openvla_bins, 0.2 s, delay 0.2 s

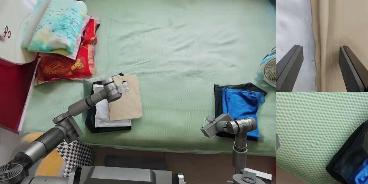R 416 187 1132, 4 12 99, 82 -57 4, 80. L -184 33 1206, -14 27 95, 98 -7 17, 32. Camera 1194, -1 -43 -90

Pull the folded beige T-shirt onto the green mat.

128 128 128 128 128 128 255 128 129 129 128 128 128 99
